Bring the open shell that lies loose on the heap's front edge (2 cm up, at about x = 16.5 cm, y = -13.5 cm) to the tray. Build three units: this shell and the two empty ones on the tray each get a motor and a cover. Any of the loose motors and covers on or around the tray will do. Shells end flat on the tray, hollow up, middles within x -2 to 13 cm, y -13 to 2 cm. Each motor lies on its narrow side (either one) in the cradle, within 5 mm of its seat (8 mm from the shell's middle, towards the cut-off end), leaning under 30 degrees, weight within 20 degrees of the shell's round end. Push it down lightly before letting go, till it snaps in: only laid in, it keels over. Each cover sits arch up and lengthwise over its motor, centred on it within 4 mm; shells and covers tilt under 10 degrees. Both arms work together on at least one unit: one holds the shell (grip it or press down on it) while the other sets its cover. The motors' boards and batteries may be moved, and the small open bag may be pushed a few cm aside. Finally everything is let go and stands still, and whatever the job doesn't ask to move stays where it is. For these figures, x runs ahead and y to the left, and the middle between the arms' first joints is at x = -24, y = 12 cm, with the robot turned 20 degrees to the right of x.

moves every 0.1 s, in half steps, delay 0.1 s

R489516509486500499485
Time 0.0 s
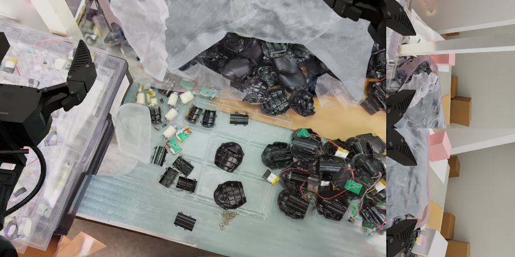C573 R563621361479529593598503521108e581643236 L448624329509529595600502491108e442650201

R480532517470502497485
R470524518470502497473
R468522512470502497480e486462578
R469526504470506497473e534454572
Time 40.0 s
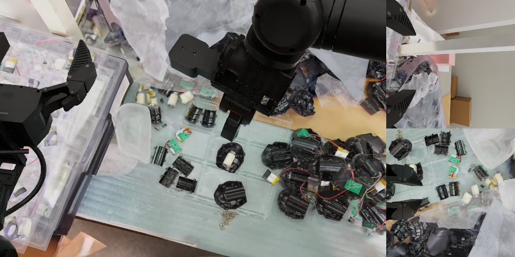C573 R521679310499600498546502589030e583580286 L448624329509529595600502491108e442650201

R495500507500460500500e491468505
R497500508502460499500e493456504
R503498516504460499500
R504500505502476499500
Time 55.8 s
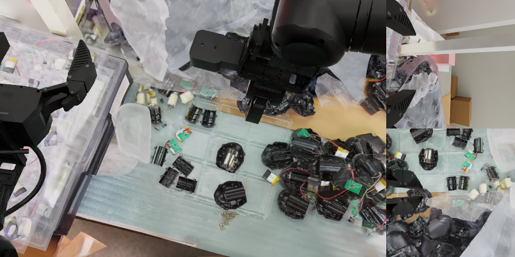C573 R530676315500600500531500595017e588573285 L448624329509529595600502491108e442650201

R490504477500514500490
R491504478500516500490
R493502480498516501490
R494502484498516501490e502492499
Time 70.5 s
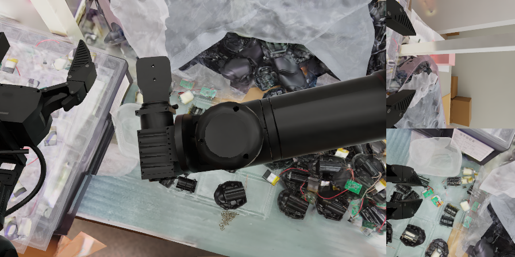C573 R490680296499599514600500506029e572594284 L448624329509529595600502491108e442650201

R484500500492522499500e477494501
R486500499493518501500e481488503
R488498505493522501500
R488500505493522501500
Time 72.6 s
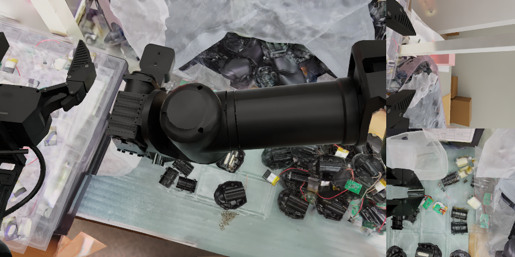C573 R484686297500600500597500477020e563599282 L448624329509529595600502490108e440650200

R500502500500500500480
R502502499500500500480
R502500499
hold
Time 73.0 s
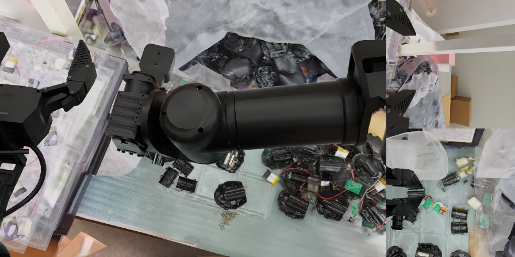C573 R484686297500600500597500477020e563599282 L448624329509529595600502490108e439649200

R501484502 Le478494496
R501466502 Le472492495
R519450510501488502490 L506508492498504501493
R540444515501478502490 L524512485497508500493
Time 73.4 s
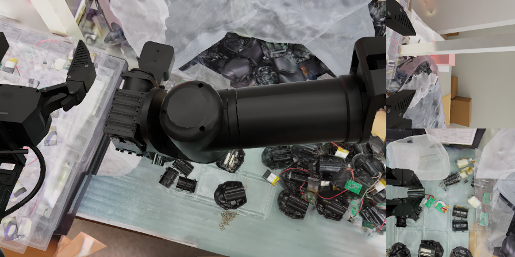C573 R485681296500600499598500481020e565597283 L448625329510530595599502489107e435648199

R537460518502484499490 L519508488497506500493
R541478517503484500490 L529508485497508500489e468488485
R559488515500478500490 L538514480496512501491e462486478
R558492521500484500490 L528516481496510501494
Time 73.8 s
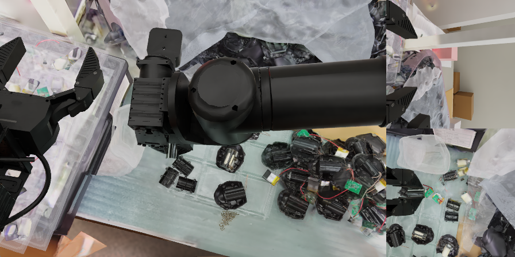C573 R495676299500600500600500496020e574592284 L453628326515532593599502484096e433647196

R554492519500480500490 L543520476494512500489
R563494517500472500490 L557528468493516501491
R544494517503484500490 L542518479496512501493e470486481
R536494514503486500490 L541520480496510501490e468484485
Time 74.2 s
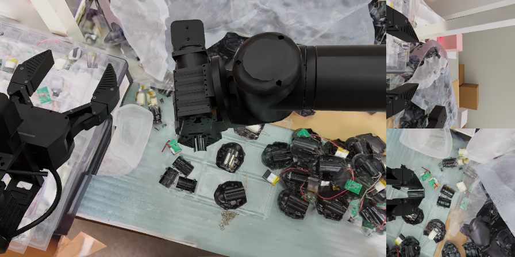C573 R506675302500600500600500510020e584588284 L461632321522536591597502476086e429645192

R540494510500478500490 L551530474493514501492
R540496515502484499490 L547528475492514499494
R533496516502484499490 L548526476494512500495
R535496512500478500490 L558532473493514501500
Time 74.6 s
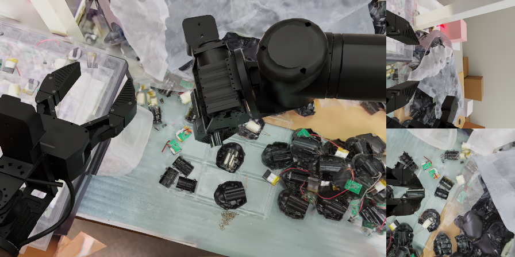C573 R512675303500600500597500525020e589586284 L469637317529539587595503468078e426643190

R534496515500482500490 L556532472493514501500
R532496515502484499490 L551532476493514501500e470486502
R530496513502480499490 L557538474491516502500e470488508
R529496512500482500490 L551536476491514502500
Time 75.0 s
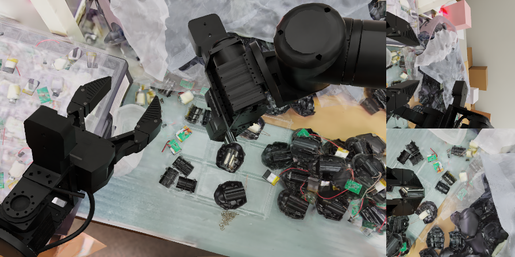C573 R518675305500600500592500539020e591583284 L480644312537544582591502458076e423642189

R526496512500482500490 L554534479493514501500
R526496512502478499490 L558538478491514502500
R523496511503482500490 L554534479491512502500
R522496510501482502490 L552534484493512504500
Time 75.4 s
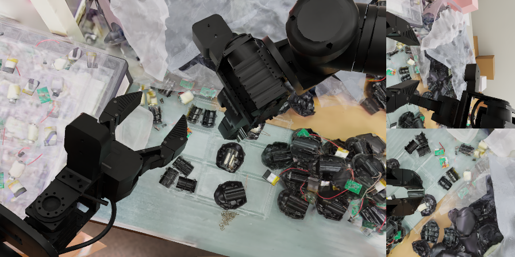C573 R523675306500600500585500552020e593581283 L491651308544549575586502449076e421642193

R524494509500478500490 L555542484493514504500e485498532
R518494511502482499490 L548536485493512501500
R518494511502482499490 L546536486491512502500
R518494508500476500490 L553540488491514505500
